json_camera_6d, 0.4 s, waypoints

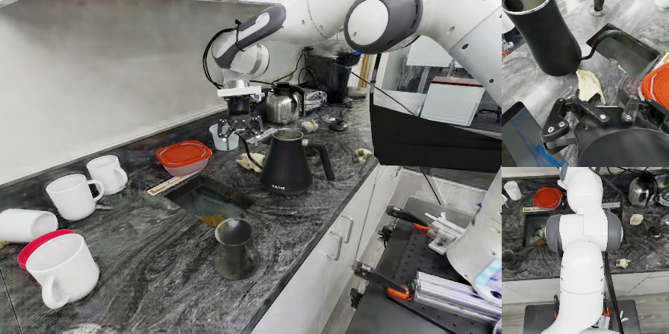R -28 -60 799, 9 99 -11, -100 9 -2, 88. Camera 401, -4 -87 -50
{"arm": {"position": [-0.028, -0.060, 0.799], "rotation": [0.008, -0.108, -0.994, -0.996, 0.085, -0.017], "gripper": 0.088}}

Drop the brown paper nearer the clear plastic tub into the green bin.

{"arm": {"position": [-0.002, -0.065, 0.797], "rotation": [0.049, -0.114, -0.992, -0.995, 0.080, -0.058], "gripper": 0.088}}
